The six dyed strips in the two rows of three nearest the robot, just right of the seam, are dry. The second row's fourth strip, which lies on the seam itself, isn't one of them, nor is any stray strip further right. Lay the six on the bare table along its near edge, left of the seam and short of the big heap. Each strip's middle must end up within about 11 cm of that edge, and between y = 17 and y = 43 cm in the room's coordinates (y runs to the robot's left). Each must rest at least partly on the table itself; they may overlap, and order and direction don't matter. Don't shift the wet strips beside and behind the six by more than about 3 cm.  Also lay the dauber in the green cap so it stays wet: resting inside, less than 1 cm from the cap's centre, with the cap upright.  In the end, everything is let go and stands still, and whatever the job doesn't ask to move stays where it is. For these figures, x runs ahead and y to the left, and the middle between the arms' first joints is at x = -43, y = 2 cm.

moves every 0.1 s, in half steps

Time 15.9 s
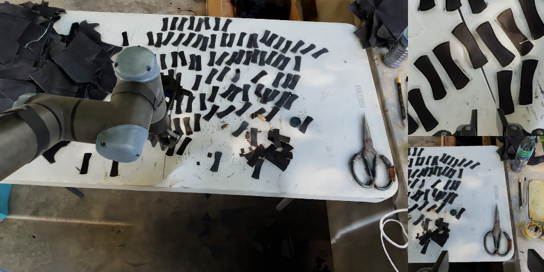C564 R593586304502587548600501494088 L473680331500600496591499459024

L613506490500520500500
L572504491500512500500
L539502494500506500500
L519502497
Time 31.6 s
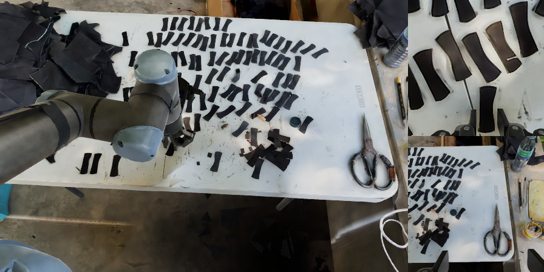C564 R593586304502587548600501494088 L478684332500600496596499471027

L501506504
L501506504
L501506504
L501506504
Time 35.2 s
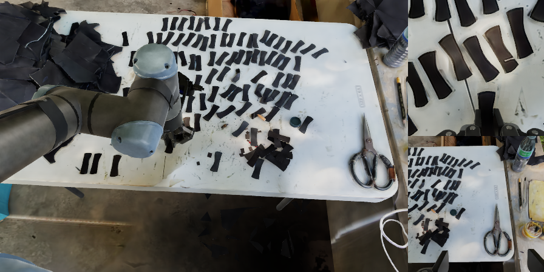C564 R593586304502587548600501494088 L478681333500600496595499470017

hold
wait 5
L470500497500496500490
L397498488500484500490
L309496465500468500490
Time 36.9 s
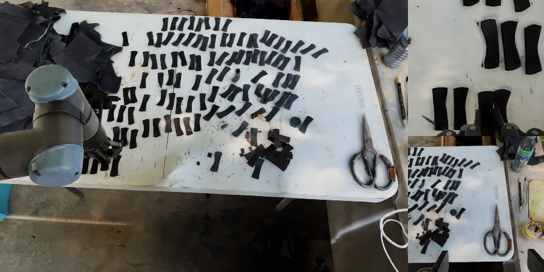C564 R593586304502587548600501494088 L435680320500600497600500497017

L491502494
L494502497
hold
hold
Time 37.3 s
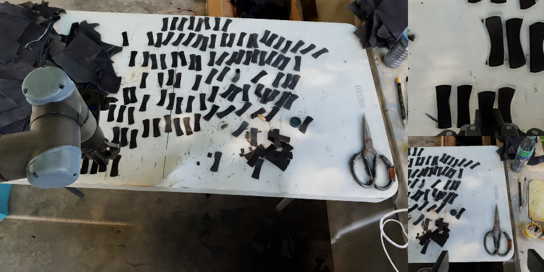C564 R593586304502587548600501494088 L434680320500600497600500498017

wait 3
L502504500
L502510500
L502516500
L502520498
L502518498
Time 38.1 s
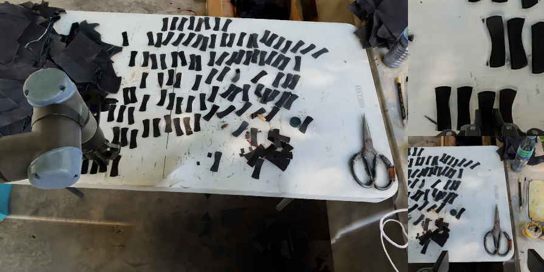C564 R593586304502587548600501494088 L434682320500600497600500498017

L502518498
L502518498
L500516500
L500514500
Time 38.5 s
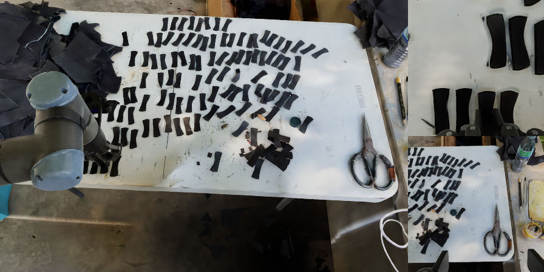C564 R593586304502587548600501494088 L434684320500600497600500498017

L500512500
L500510500500500500514
L500506498500500500508
L500504498500500500508
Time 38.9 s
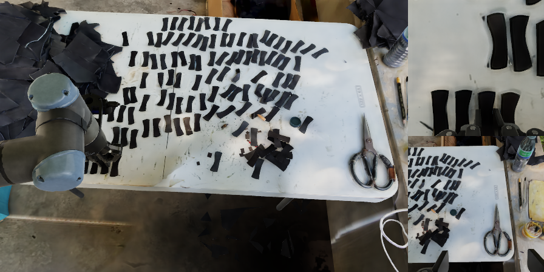C564 R593586304502587548600501494088 L434685320500600497600500498020

L500502498498500500508
hold
hold
hold
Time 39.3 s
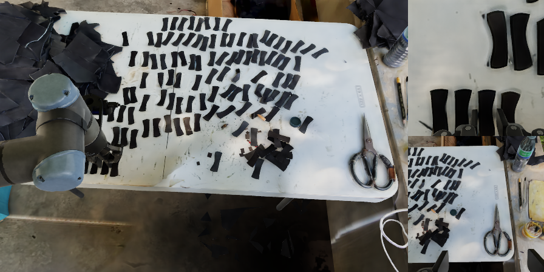C564 R593586304502587548600501494088 L434685319500600496600500498024

hold
hold
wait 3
L500492500
L502482500
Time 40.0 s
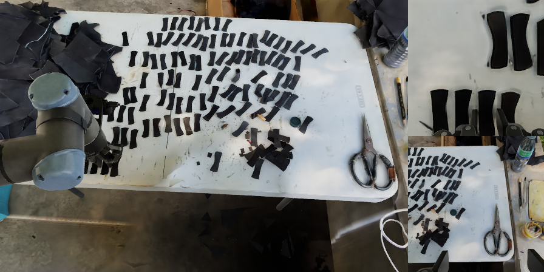C564 R593586304502587548600501494088 L434685319500600496600500498024

L502474500
L500468502
L500474500
L500482500
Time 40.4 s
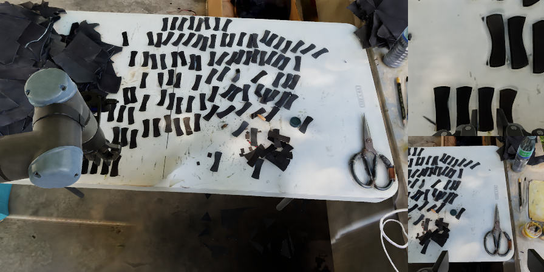C564 R593586304502587548600501494088 L434682320500600496600500498024

L500488500
L500494500
L500496500
hold
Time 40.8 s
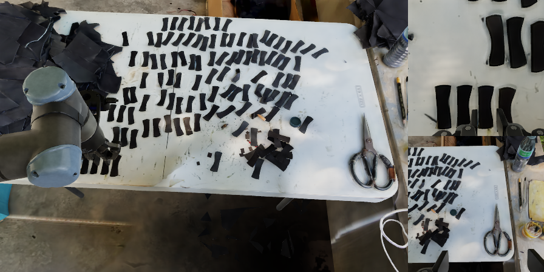C564 R593586304502587548600501494088 L434681320500600496600500498024

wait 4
L512500512
L546496544
L598492584
L663492621
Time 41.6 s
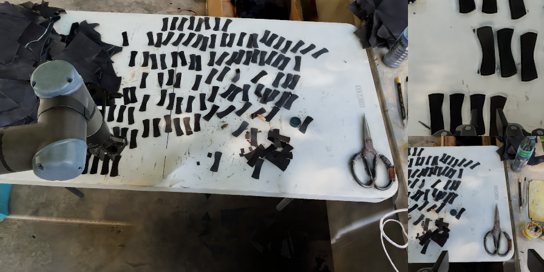C564 R593586304502587548600501494088 L439680324500600496600500498024

L728496644
L696498614
L736506607
L753514587
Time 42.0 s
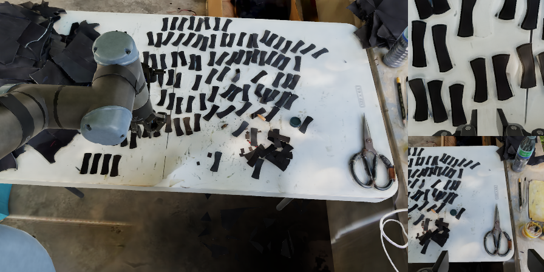C564 R593586304502587548600501494088 L463679340500600496600500498024

L705514563
L705518547
L665516530
L619512517
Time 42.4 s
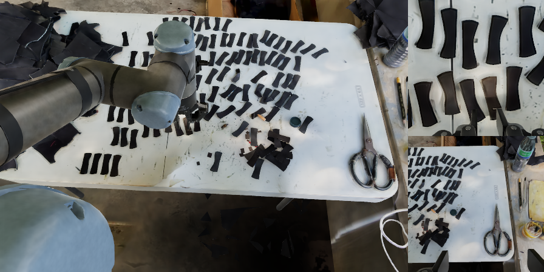C564 R593586304502587548600501494088 L488681347500600496600500498024

L578510508
L542506503
L522504501
L510504500
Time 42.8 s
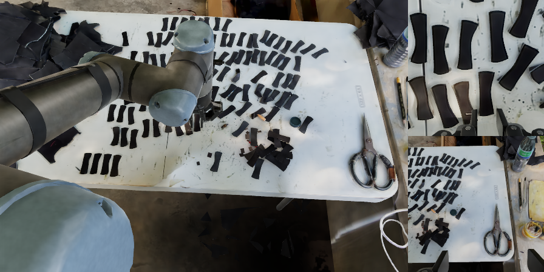C564 R593586304502587548600501494088 L495682347500600496600500498024

L504504499
hold
hold
hold
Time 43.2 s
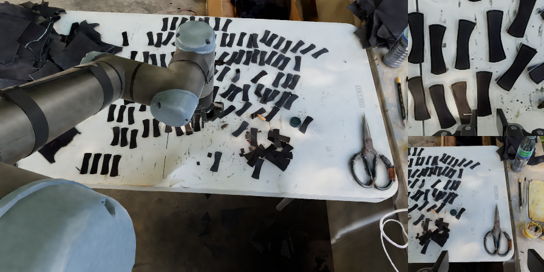C564 R593586304502587548600501494088 L495682347500600496600500498024

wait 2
L499502504
L499506508502502500500
L500508512
L500508514
L500506514500504500500
L500506514
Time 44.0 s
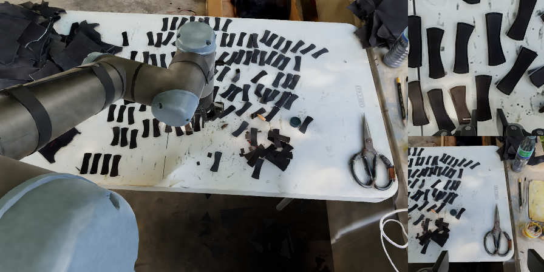C564 R593586304502587548600501494088 L496683348500600496600500497024

L498506512
L498508510
L498508510
L498508510500502500500
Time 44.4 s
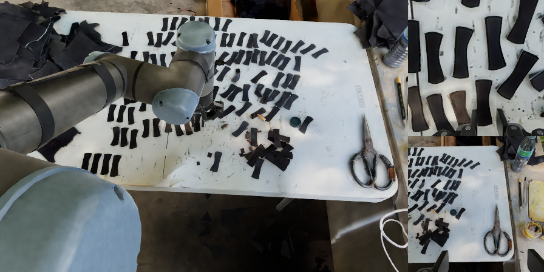C564 R593586304502587548600501494088 L495684349500600496600500496024

L498506510
L499504508
L499504506
L499504506
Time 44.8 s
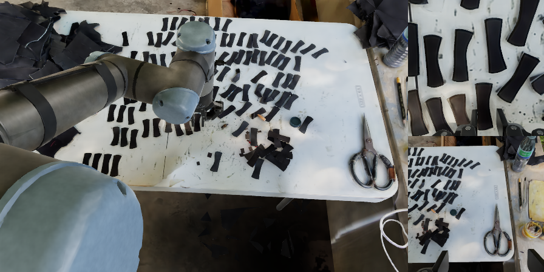C564 R593586304502587548600501494088 L495685350500600496600500495024

L499506506
L499506506
L499506506
L499506506
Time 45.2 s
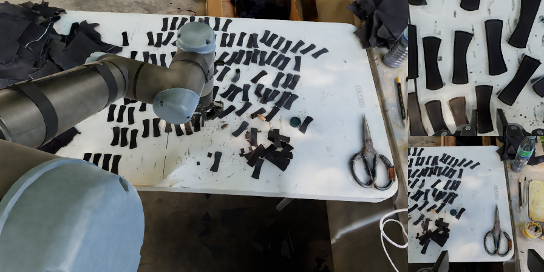C564 R593586304502587548600501494088 L495686351500600496600500495024

L499506504
L499506504
L500506502
L500504502
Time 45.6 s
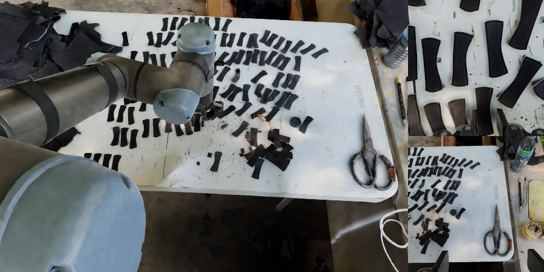C564 R593586304502587548600501494088 L495686351500600496600500495024

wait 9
L498502500
hold
hold
hold
hold
hold
hold
L498502500500500500476
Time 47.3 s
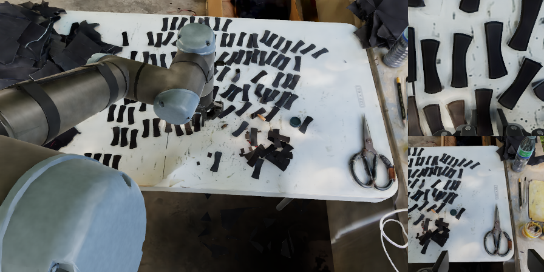C564 R593586304502587548600501494088 L496687351500600496600500495024

L498502500500500500476
L498502500500500500476
hold
L498500498500500500483
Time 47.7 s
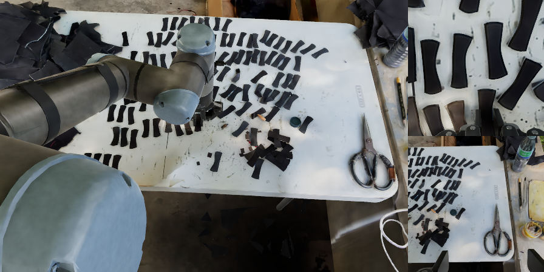C564 R593586304502587548600501494088 L496687351500600496600500495017

L498500498500500500483
L498500498500500500483
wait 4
L498490498
L498478498
L498466498
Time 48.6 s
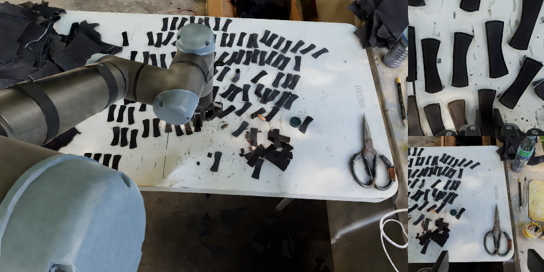C564 R593586304502587548600501494088 L495687351500600496600500495017

L500456500
L502462502
L502472502
L502482502
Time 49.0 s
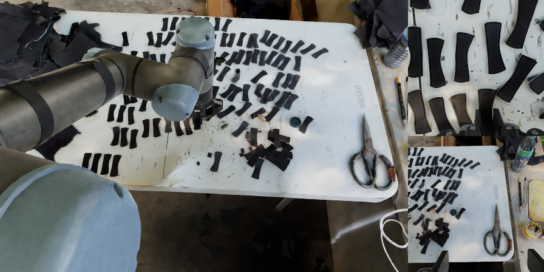C564 R593586304502587548600501494088 L495683351500600496600500495017

L502488502
L500492502
L500496502
hold
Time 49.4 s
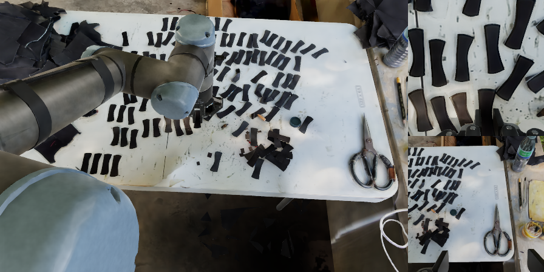C564 R593586304502587548600501494088 L495681351500600496600500495017

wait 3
L483500495
L441494478
L380488451500502500490
L323482415500504500490
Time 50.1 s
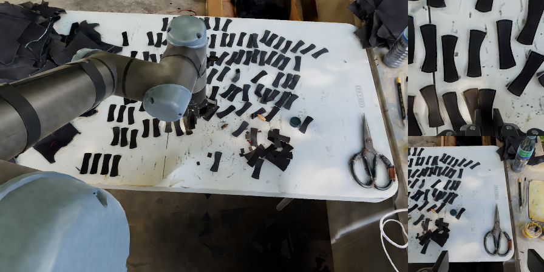C564 R593586304502587548600501494088 L489680349500600496600500495017

L282484378
L321490392
L320496370500504500490
L332504358
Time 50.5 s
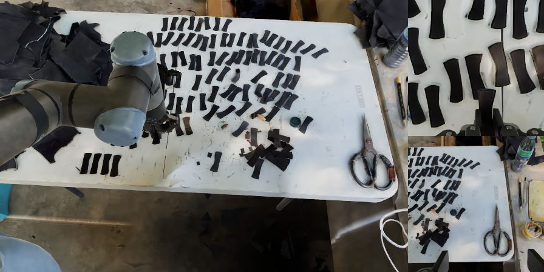C564 R593586304502587548600501494088 L466679336500600497600500493017

L347510352500504500490
L379512371
L420510406
L455508442
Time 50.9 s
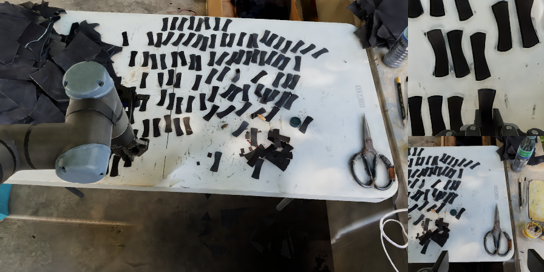C564 R593586304502587548600501494088 L450680321500600497600500492017

L477506468
L488504484
L495502491
L497502495
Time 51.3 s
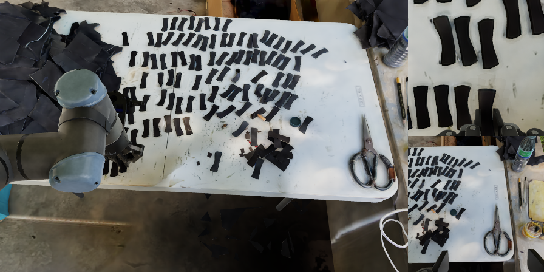C564 R593586304502587548600501494088 L448680318500600497600500491017

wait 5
L502504502
L502510502
L502516500
L502520500
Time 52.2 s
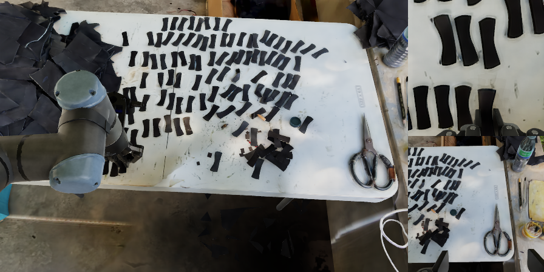C564 R593586304502587548600501494088 L448681318500600497600500492017

L502518498
L502518498
L500518498
L500516498
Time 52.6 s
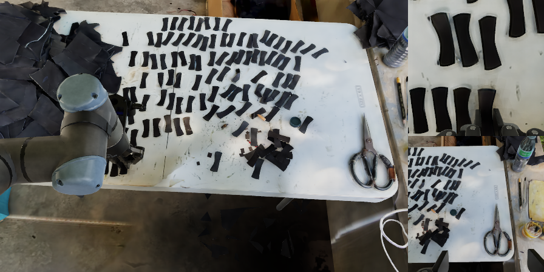C564 R593586304502587548600501494088 L448683318500600497600500492017

L500514498
L500514500
L500510500498502500514
L500508500498502500510
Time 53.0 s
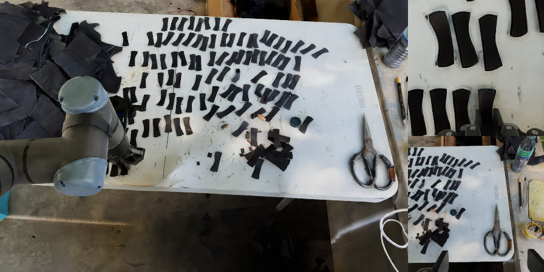C564 R593586304502587548600501494088 L448685318500600497600500491017

L500504500498502500510
L500502500500500500510
hold
hold
